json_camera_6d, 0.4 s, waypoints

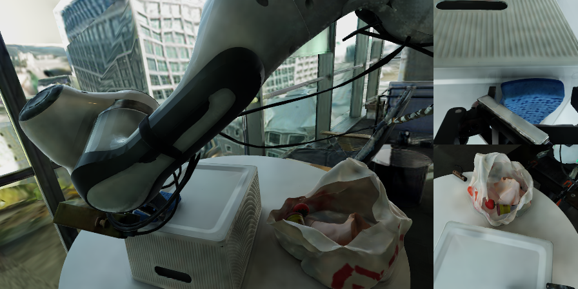R -165 166 555, 20 65 74, -95 -7 32, 82. Camera 498, -11 -93 -34
{"arm": {"position": [-0.165, 0.166, 0.555], "rotation": [-0.257, 0.761, -0.596, -0.946, -0.070, 0.318], "gripper": 0.082}}

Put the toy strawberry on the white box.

{"arm": {"position": [-0.156, 0.142, 0.533], "rotation": [-0.247, 0.750, -0.613, -0.950, -0.063, 0.305], "gripper": 0.082}}
